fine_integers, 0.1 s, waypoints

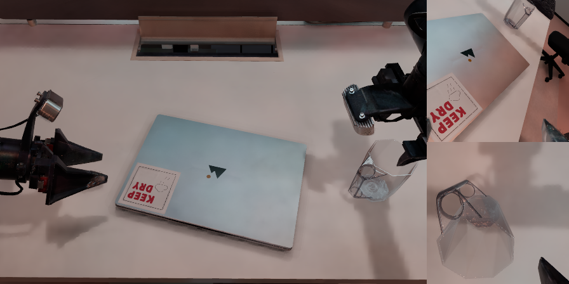R 431 -301 149, 2 3 -100, 100 6 2, 87. L 377 166 150, 15 -91 -38, -79 -34 51, 86. Camera 72 -10 603, 61 0 -79, -1 -100 0
43098,-30126,14867,-21459,-22910,-560,8741,37672,16591,14968,18676,-8212,7454,8639

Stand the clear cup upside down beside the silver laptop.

42805,-30747,15120,-21428,-23125,-362,8778,37582,16539,15394,18777,-8046,7449,8780
